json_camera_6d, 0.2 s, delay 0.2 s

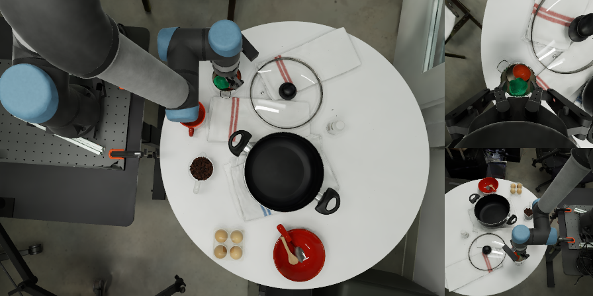R 10 -225 993, 1 8 100, 64 76 -7, 56. Camera 1058, 0 -8 -100
{"arm": {"position": [0.010, -0.225, 0.993], "rotation": [0.765, -0.642, 0.047, 0.644, 0.762, -0.070], "gripper": 0.056}}

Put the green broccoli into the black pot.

{"arm": {"position": [0.009, -0.224, 1.001], "rotation": [0.767, -0.640, 0.050, 0.642, 0.764, -0.067], "gripper": 0.056}}
